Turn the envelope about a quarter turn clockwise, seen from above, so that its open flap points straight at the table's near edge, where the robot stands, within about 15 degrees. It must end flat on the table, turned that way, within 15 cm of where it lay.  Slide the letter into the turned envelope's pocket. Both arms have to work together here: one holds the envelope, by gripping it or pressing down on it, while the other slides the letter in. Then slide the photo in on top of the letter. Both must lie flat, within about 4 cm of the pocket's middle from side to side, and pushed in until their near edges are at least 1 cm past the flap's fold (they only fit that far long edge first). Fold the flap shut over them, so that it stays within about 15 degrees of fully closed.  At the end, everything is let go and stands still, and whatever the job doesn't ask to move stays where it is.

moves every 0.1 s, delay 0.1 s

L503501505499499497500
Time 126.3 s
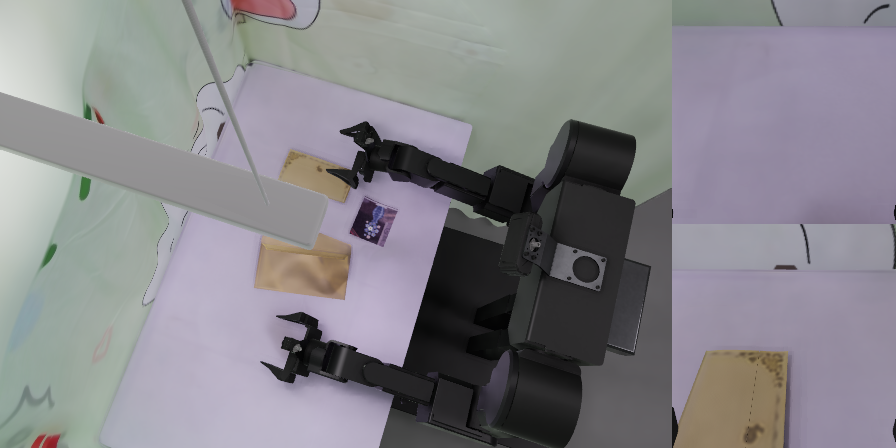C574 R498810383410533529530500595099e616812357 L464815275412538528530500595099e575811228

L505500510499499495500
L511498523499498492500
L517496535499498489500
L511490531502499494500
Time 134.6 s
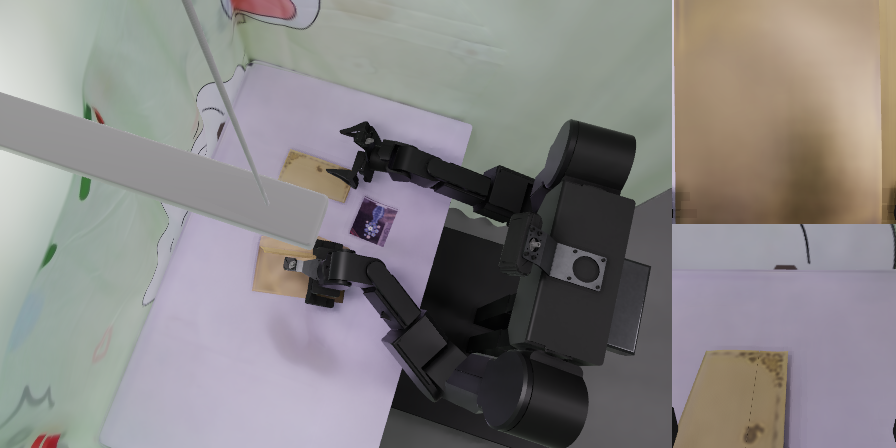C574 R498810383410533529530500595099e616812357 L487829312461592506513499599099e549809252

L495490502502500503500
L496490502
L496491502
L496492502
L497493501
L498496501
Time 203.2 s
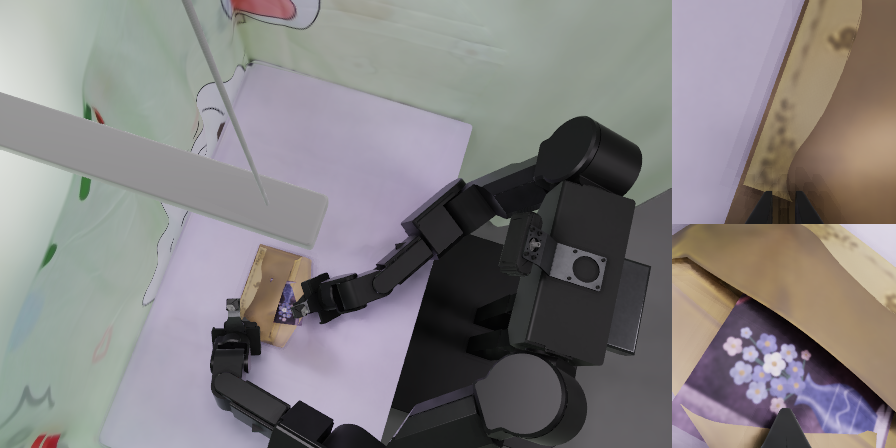C574 R476830295427568492466475591000e564802356 L447828286497583555600501503010e500762215

R498486507505486500512 L505506501
R498481507506483501524 L505506501
R498477505505481503518 L505506501
R494477502505480504528 L505506501
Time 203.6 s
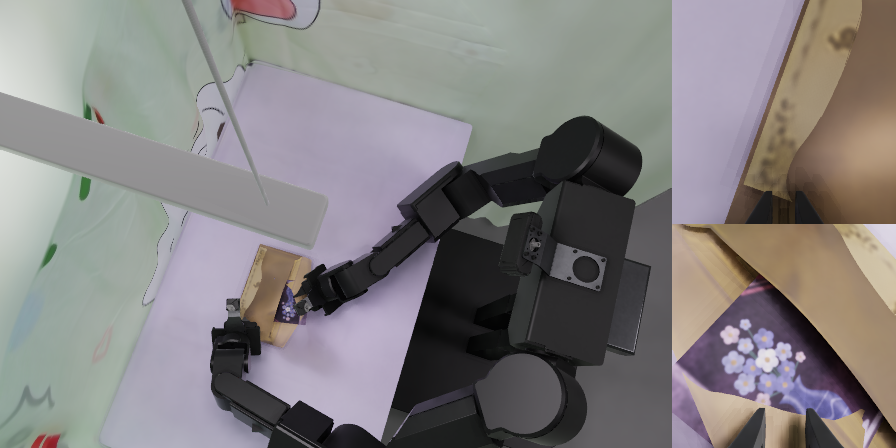C574 R478829298434572481446471579026e561798365 L447828286497583555600501503010e500762215

R491478499505480504520 L505506501
R487479496505480504530 L505506501
R485481496505480505521 L505506501
R483483498506482505530 L505506501
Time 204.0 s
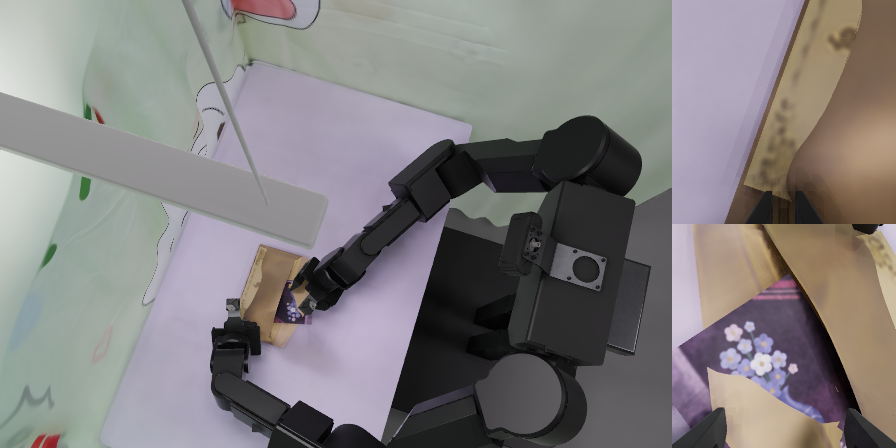C574 R478826297441573466426466558064e556791374 L447828286497583555600501503010e500762215

R483487501507483504520 L505506501
R486492500505487503517 L505506501
R487494500503492503508 L505506501
R491497499502496502505 L505506501
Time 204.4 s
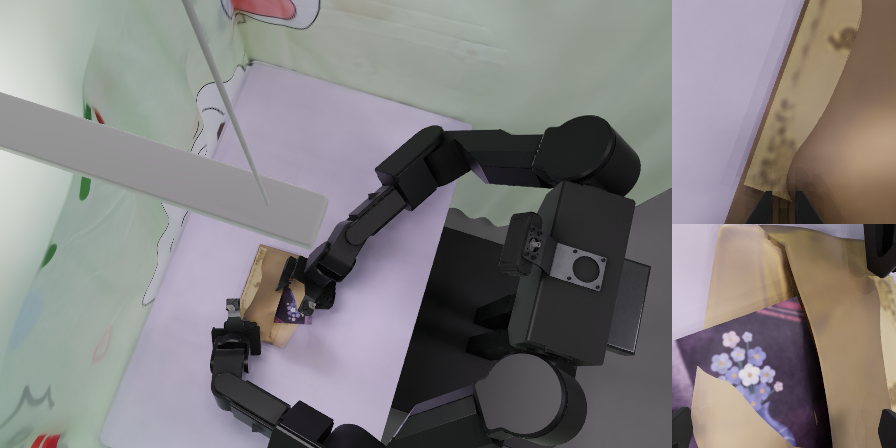C574 R475825298446574461417462541089e550784378 L447828286497583555600501503010e500762215

R493497498501498502500 L505506501
R492494498501499503500 L505506501
R493494498501499503500 L505506501
R493494498 L505506501
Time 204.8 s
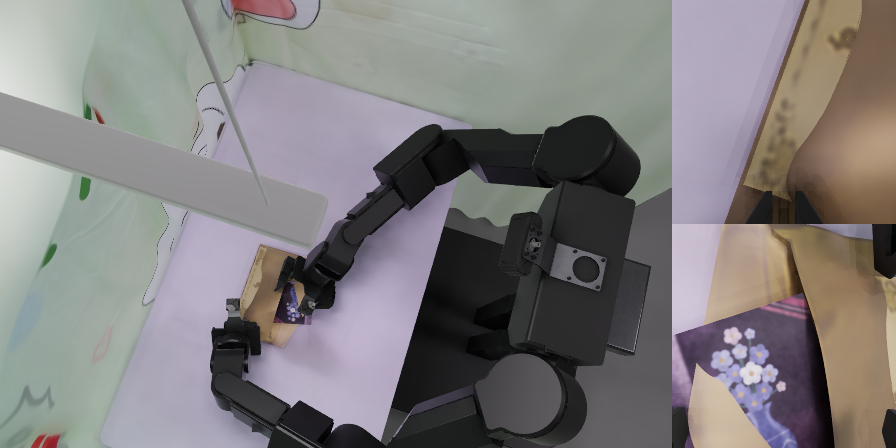C574 R475826298446574460417462541089e549784378 L447828286497583555600501503010e500762215

R494495498 L505506501
R494494498 L505506501
R494494498 L505506501
R494495498 L505506501
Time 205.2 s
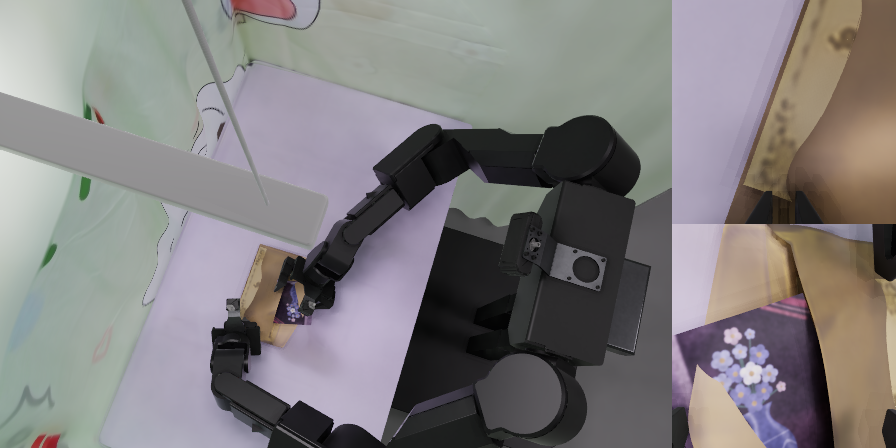C574 R474826298446574460417461540089e549783378 L447828286497583555600501503010e500762215

R495495498 L505506501
R497496498 L505506501
R499497498 L505506501
R499497498 L505506501
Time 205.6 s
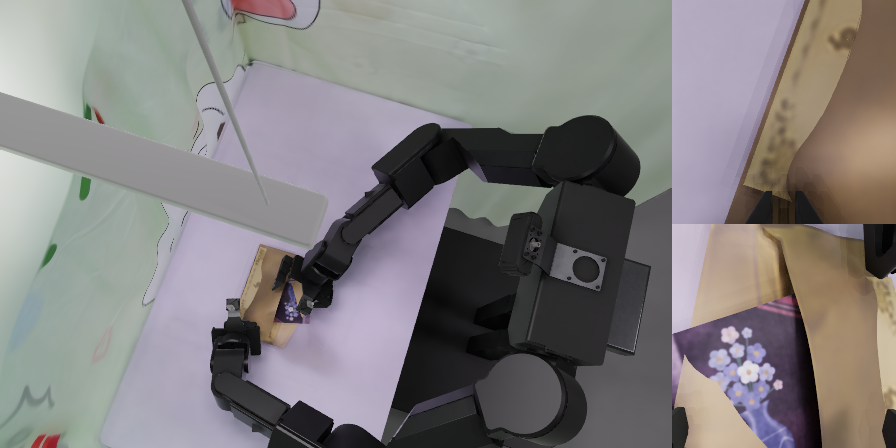C574 R473825298445574461418460540089e548783377 L447828286497583555600501503010e500762215

R499498498 L505506501
R500498498 L505506501
R500498498 L505506501
R500499498 L505506501
R500499498 L505506501
R500499498 L505506501
R500499499 L505506501
L505506501
L505506501
L505506501
L505506501
R499499496 L505506501
R498499493 L505506501
R497499488 L505506501
R496502487 L505506501
R496505492 L505506501
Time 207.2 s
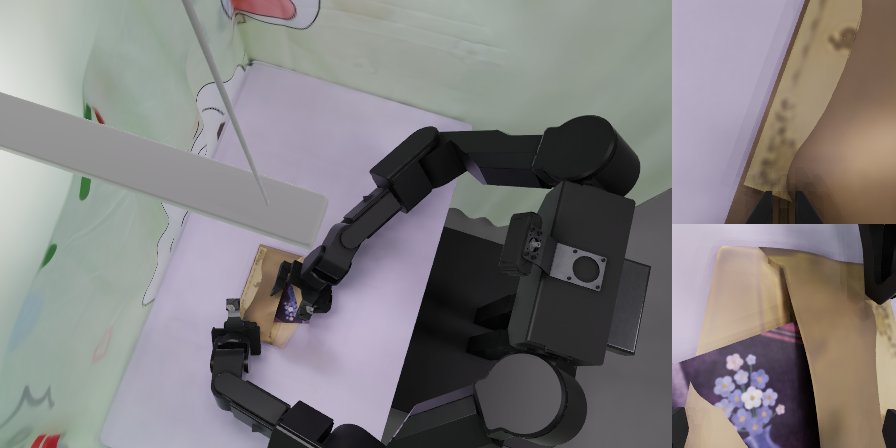C574 R472824293445573459417460539089e547783375 L447828286497583555600501503010e500762215

R497507497 L505506501
R498509502 L505506501
R499509502 L505506501
R500507501 L505506501
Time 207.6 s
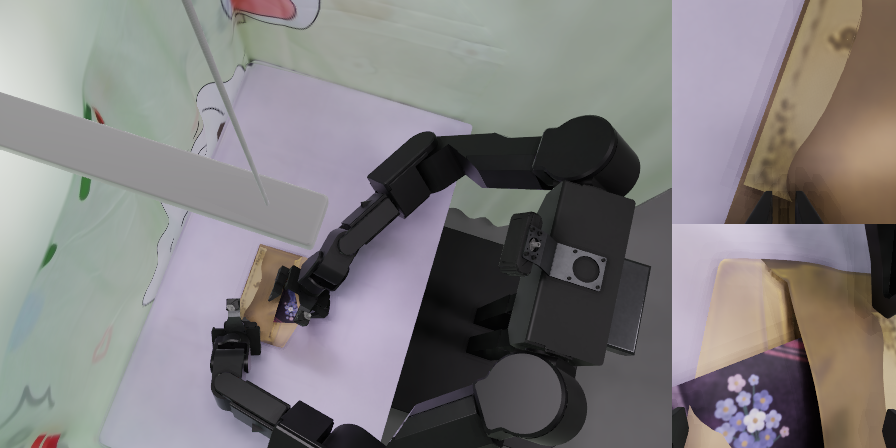C574 R471826292445573460417459539089e545783373 L447828286497583555600501503010e500762215

R500508501 L505506501
R499508502 L505506501
R497508504 L505506501
R494508506 L505506501
